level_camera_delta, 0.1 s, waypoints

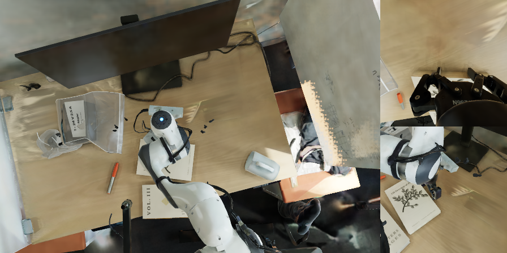R -101 1395 64, 0 99 -14, 100 -2 -8, 84. Camera 1408, -1 100 9, 100 1 0

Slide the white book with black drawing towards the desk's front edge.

R500500498500497501501
